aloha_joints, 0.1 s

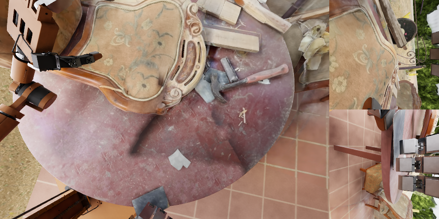R joints 78 -79 -101 -63 -20 -85 12, 260 -126 8, 44 29 -85, -90 19 -40, 39, tips -133 -53 131, -141 -101 128, -114 -125 127, -93 -152 115. L joints -54 -107 -121 114 -157 -63 -27, 402 435 190, 55 4 -83, 53 75 39, 121, tips -132 38 143, -216 178 107, -191 209 105, -161 232 94. Camera 433 63 565, 11 18 -98, 87 -50 1
[-0.947, -1.870, -2.105, 1.983, -2.740, -1.096, -0.478, 1.00, -0.132, 0.038, 0.143, -0.216, 0.178, 0.107, -0.191, 0.209, 0.105, -0.161, 0.232, 0.094, 1.354, -1.386, -1.770, -1.098, -0.356, -1.480, 0.202, 0.34, -0.133, -0.053, 0.131, -0.141, -0.101, 0.128, -0.114, -0.125, 0.127, -0.093, -0.152, 0.115]

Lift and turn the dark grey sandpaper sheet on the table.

[-0.947, -1.870, -2.105, 1.983, -2.740, -1.096, -0.478, 1.00, -0.131, 0.037, 0.143, -0.216, 0.177, 0.107, -0.191, 0.208, 0.106, -0.160, 0.232, 0.094, 1.354, -1.386, -1.770, -1.098, -0.356, -1.480, 0.202, 0.33, -0.133, -0.052, 0.132, -0.141, -0.100, 0.128, -0.114, -0.125, 0.127, -0.093, -0.152, 0.115]
